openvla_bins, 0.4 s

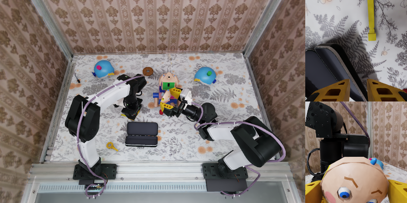R 61 -16 839, -87 -48 11, 48 -74 47, 70. L -91 72 969, 7 62 78, 40 -74 54, 17. Camera 958, -3 -49 -87

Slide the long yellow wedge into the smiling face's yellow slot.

130 127 131 146 132 112 79 125 131 135 129 116 127 46
